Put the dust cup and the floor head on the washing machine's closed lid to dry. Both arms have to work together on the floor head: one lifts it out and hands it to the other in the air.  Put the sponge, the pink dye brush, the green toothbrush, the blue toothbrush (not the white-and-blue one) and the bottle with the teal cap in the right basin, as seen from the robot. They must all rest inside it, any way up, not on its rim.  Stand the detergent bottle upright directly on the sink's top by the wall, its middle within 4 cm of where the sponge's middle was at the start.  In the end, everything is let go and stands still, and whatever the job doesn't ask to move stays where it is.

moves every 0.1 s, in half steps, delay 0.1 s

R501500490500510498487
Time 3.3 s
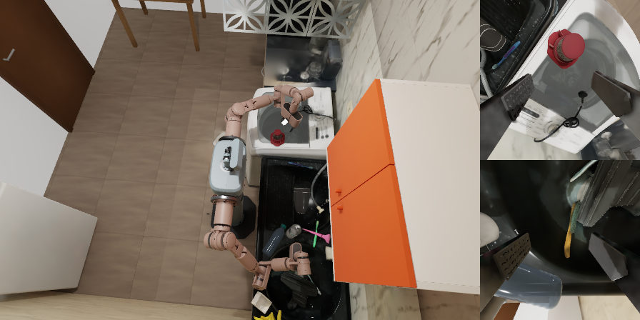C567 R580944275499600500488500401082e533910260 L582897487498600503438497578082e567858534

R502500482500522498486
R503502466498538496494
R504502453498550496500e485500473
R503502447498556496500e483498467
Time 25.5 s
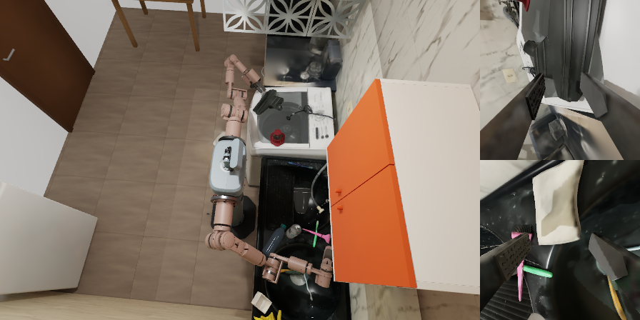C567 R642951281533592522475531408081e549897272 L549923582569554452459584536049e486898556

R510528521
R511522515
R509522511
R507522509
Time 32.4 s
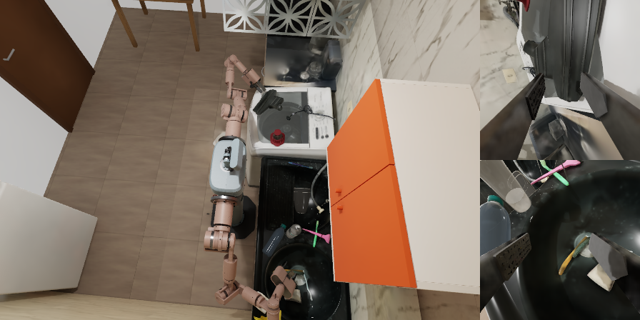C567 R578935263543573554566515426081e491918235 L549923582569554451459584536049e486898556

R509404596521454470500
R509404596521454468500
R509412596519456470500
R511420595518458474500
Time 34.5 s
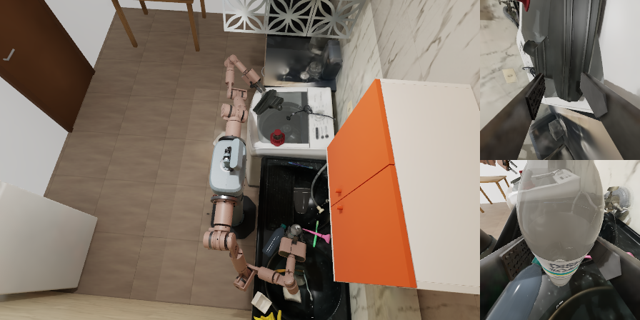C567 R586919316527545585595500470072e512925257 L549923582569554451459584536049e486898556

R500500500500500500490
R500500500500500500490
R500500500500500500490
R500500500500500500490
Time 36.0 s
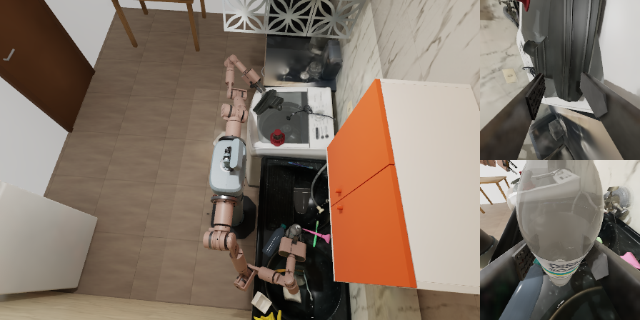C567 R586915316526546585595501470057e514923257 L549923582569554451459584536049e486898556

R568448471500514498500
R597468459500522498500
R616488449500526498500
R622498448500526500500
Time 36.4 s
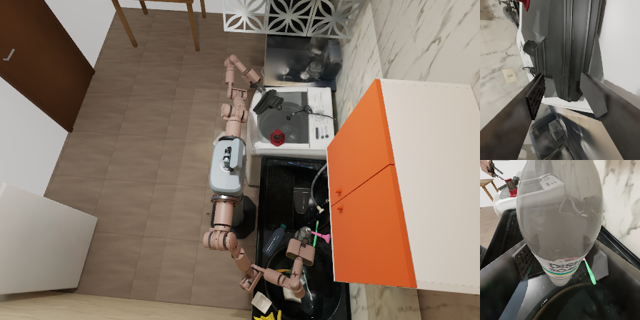C567 R602909309537545581591500458057e522918256 L549923582569554451459584536049e486898556

R622496448500526500500
R622496448500528500500
R622496448500528500500
R622498450500526500500
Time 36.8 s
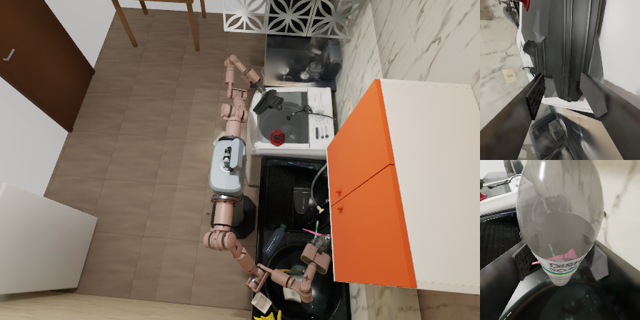C567 R631909296555546570579500438057e532910257 L549923582569554451459584536049e486898556

R622498450500526498500
R608510456500524498500
R597524461500522500500
R556534479500512500500
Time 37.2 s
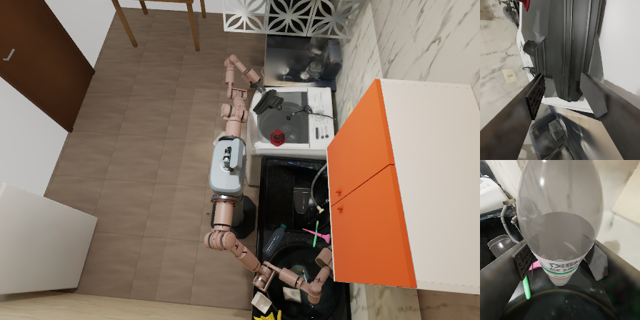C567 R652911287566546560568500426057e539904260 L549923582569554451459584536049e486898556

R520536494
R504536500
R500532500
R500516500
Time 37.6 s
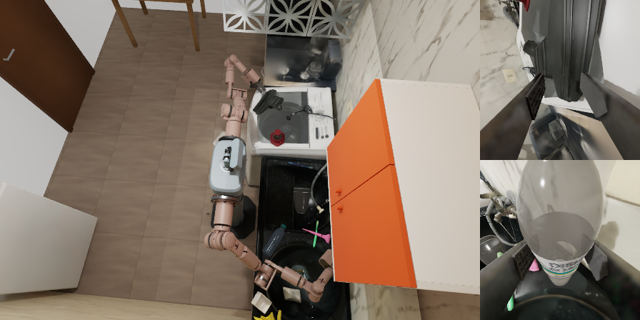C567 R657919285568546558565499424057e540904262 L549923582569554451459584536049e486898556

hold
hold
hold
R500500500500502500526
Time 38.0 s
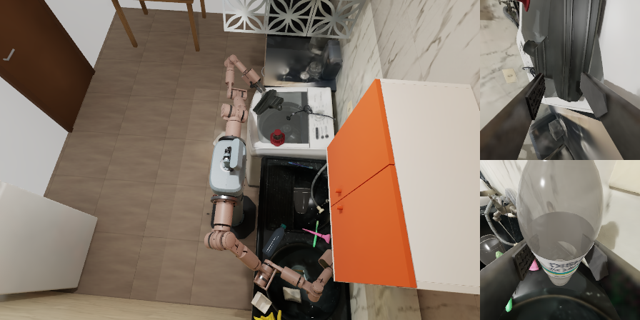C567 R657919285568546558565499424057e540904262 L549923582569554451459584536049e486898556

R500500500500502500526
R500502500500500500509
hold
hold
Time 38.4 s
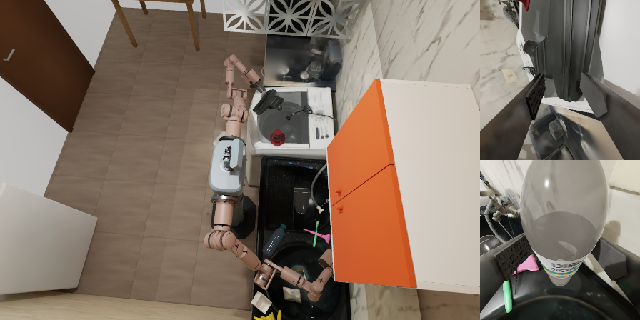C567 R657919285568546558565499424081e540905262 L549923582569554451459584536049e486898556

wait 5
R485490487
R469480475
R446466457498500502500
R426458443
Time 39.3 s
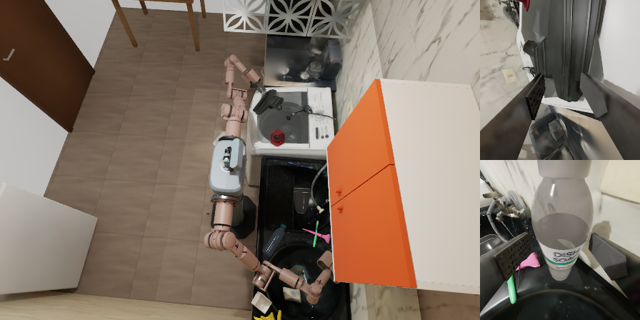C567 R651915281568546558565500424081e537906258 L549923582569554451459584536049e486898556

R403476471483496514500
R384500505470494525500
R382514527463490530500
R385518537461490532500
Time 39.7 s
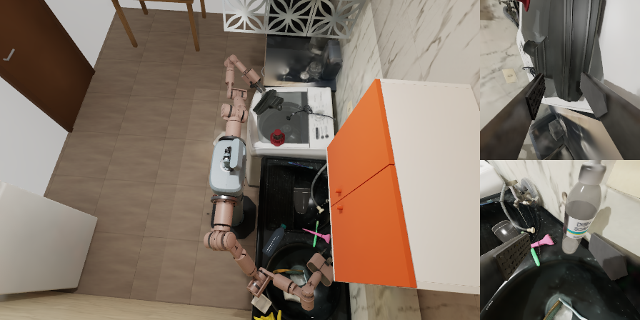C567 R628913280556565551568498427081e532905250 L549923582569554451459584536049e486898556

R385520541461490532500
R385514541461490532500
R385514541463490532500
R388512543463490532500
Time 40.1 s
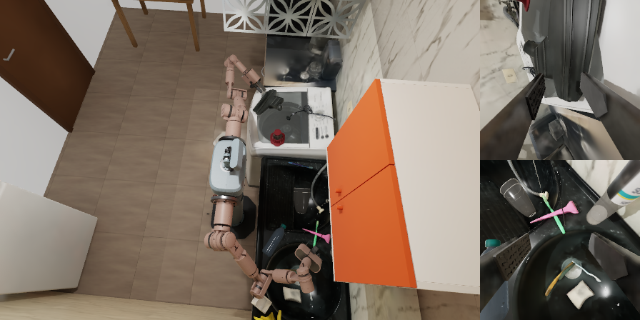C567 R606917288537586535573497431081e535901250 L549923582569554451459584536049e486898556

R388512545461490532500
R388510545463488532500
R388512545463488532500e543462546
R388512547463488532500e539466553
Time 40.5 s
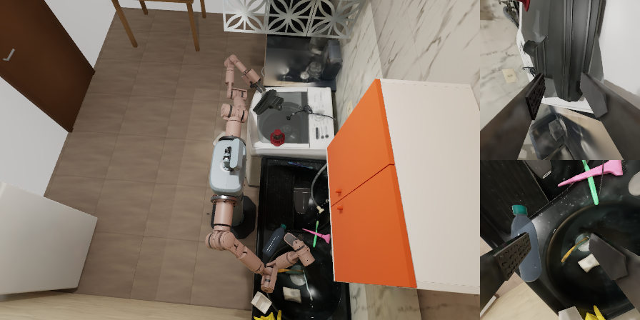C567 R578921298508599507577498436081e545894260 L549923582569554451459584536049e486898556

R395518540465488531500
R403526537469490529500
R443538517483492516500e504488502
R480546498496494504500
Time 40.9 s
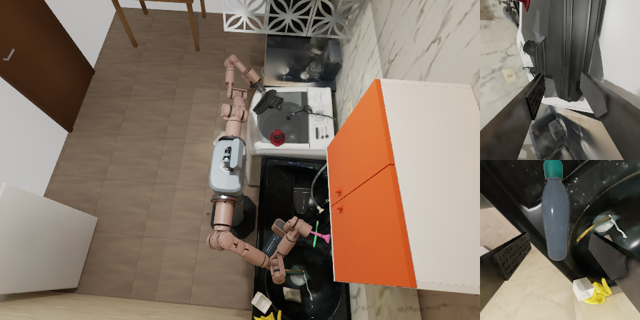C567 R559927305490599486582501442081e549890266 L549923582569554451459584536049e486898556

R493528493
R498508496
Re501492494
hold
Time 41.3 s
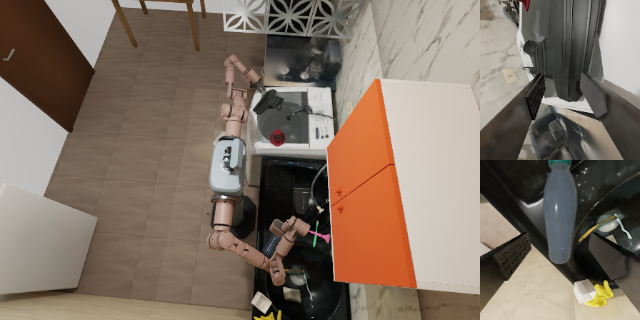C567 R558930304489598486582501442081e548891264 L549923582569554451459584536049e486898556

hold
hold
hold
R498518498
R495534494
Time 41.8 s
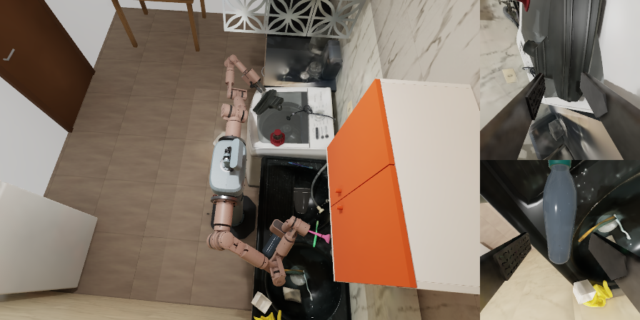C567 R559931304490599487581501442081e547891262 L549923582569554451459584536049e486898556

R491552491498502500500
R489566489e476502454
R489562489e479492450
R493552487
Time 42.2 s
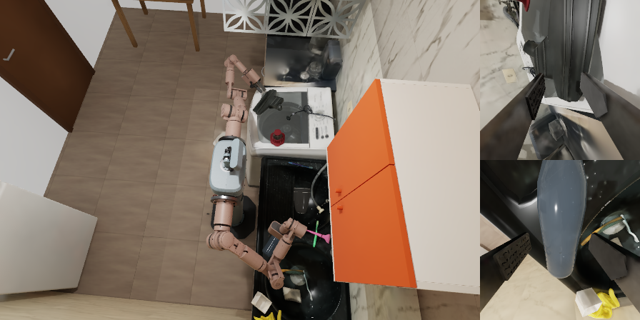C567 R557944302489598486581500442082e543893257 L549923582569554451459584536049e486898556

R495544490
R493540493
R496524496500502500460e492496483
R498508498500502500460e499488488
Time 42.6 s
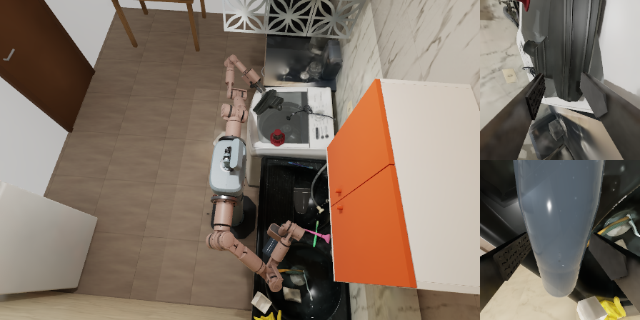C567 R556951301490598486581500442073e540894253 L549923582569554451459584536049e486898556

R502498498500500500460
R500498500500500500460
R500500500500500500460
hold
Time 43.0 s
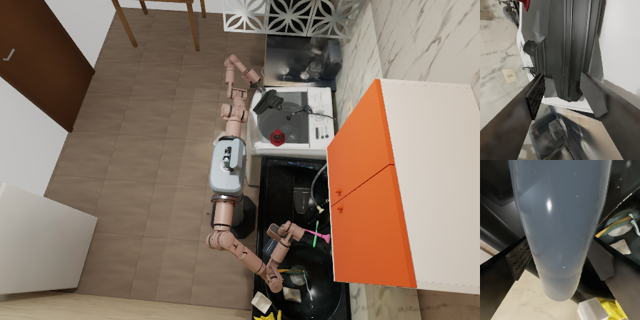C567 R556951301489598486581500441065e540893252 L549923582569554451459584536049e487898556

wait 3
R500478500 L505480487507506507500
R500456500 L512462477513514515500
R519452470500514500490 L522432462525524526500
R535454440500530500490e495448448 L531410449531530535500
R548474409500542500490e479450430 L540406434535532533500
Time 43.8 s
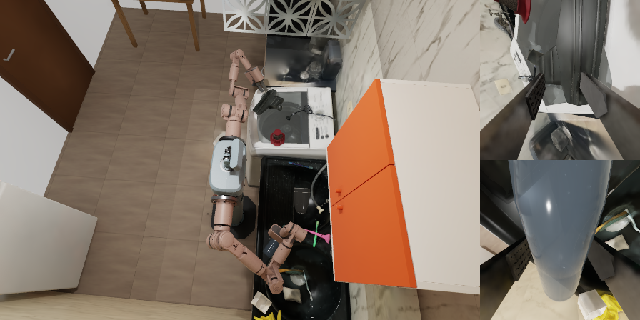C567 R559942295487598487574501433065e540888248 L552911573549572452450569553049e492891560

R558490392500550500490 L547410421535532531500
R558512388498554500490 L553434407530528523500
R556524392498550500490 L559454398524522518500e528428521
R551544399498548502490 L560474390519518510500e522434518
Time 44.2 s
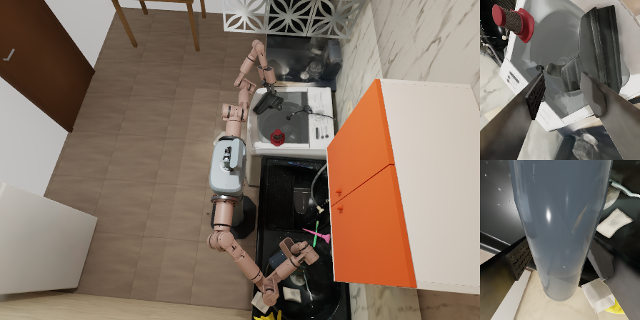C567 R570943276484598492549501413065e536882237 L562897557528588461450548572049e502877566

R547562405500546502490 L558486388517516508500
R542576414500540500490 L557488386515516507500
R538584418498538500490 L560488388515516507500
R537586422498538502490 L558492388515514509500
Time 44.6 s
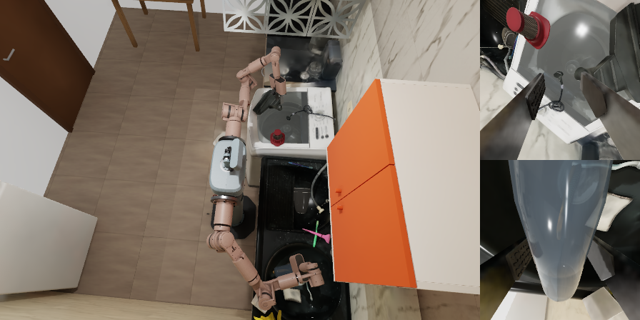C567 R581958254482598497515500401065e532884234 L577893530518593469457536583049e509855568

R539586424500538502490 L558494388517514508500
R531586441500530502490 L555502386519516508500
R522584458500522502490 L551510387519518508500
R512574479500512500490 L547522385519520506480
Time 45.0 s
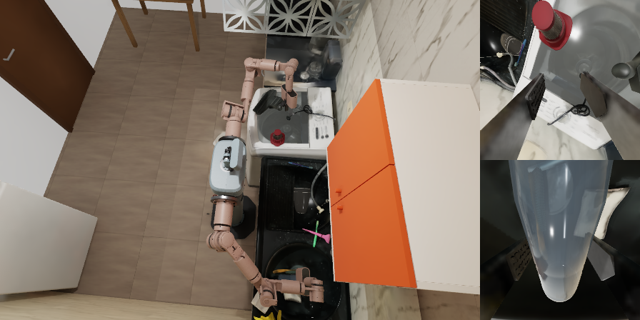C567 R588977240481598501493500400065e535887239 L590892505511597478465524590049e523825559

R504564496 L545530385519522506480e602380386
R500556500 L541542386519526506493e606406373
R498550502 L539548386520526504500
R500526504500502500514 L532560389520528502500
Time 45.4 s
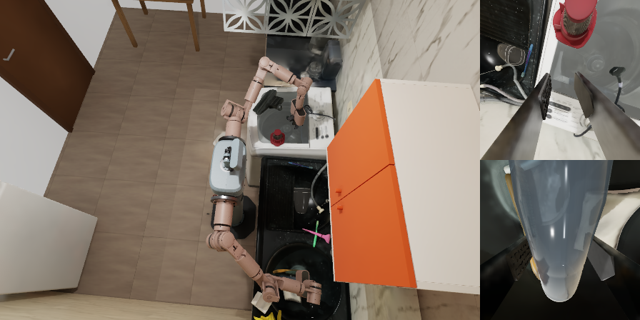C567 R589989239481598502491500400065e537890243 L599900480505599489480511597031e544805536

R500506502500502500514 L528568389520530502500
R500500500500500500508 L522576391518532502500
L520580394518532502500
L520580396520532502500
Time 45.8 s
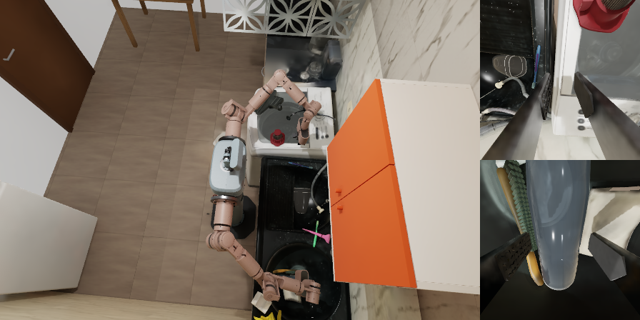C567 R589990240481598502491500400080e537891245 L605915458503600502502498600031e562805507

L518580394518534502500
L517582400516530502500
L515586408516528500500
L507576451510516501500
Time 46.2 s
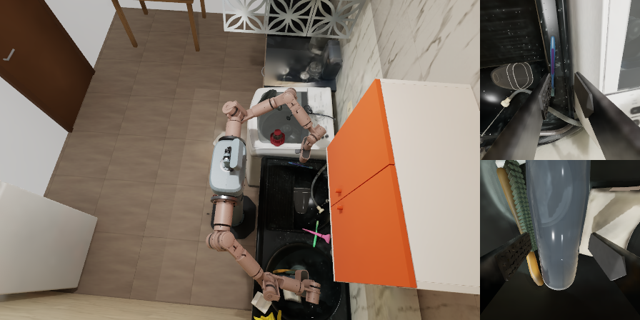C567 R589990240481598502491500400080e537891245 L610929439504599512522487597031e572813483

L499564490504506502500
L500534504
L500510500
hold
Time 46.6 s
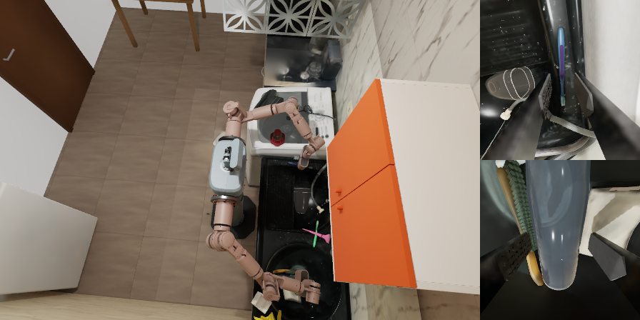C567 R589990240481598502491500400080e537891245 L610940436504599515527484595031e575821474

hold
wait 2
L500522504
L501544508
L501564510500498500500
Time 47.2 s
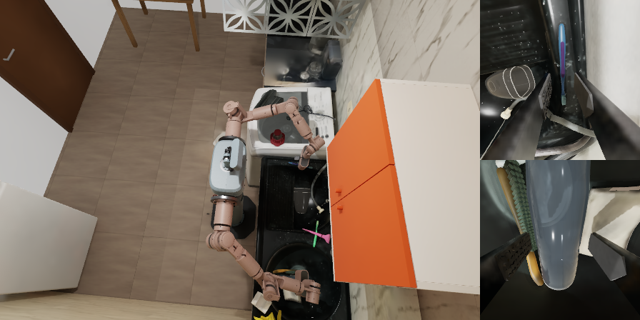C567 R589990240481598502491500400080e537891245 L611943436505599515527485595031e576823473

L501576512
L499562512
L501544508
L500524504500500500469
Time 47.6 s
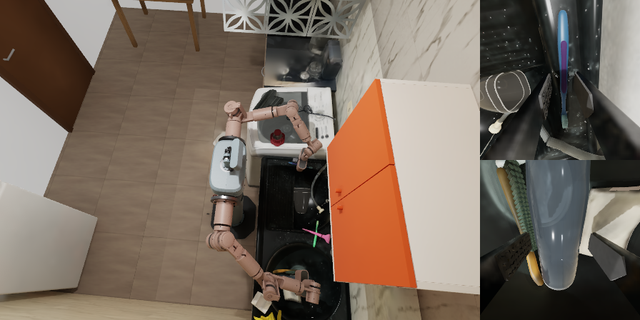C567 R589990240481598502491500400080e537891245 L611956438504599515527485595031e578830473

L498508500500500500469
L500500500500500500489
L500500500500500500489
L500500500500500500489
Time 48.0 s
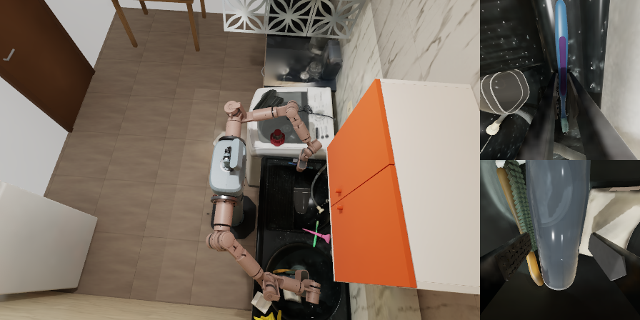C567 R589990240481598502491500400080e537890244 L611957438505599515527485595011e578830473

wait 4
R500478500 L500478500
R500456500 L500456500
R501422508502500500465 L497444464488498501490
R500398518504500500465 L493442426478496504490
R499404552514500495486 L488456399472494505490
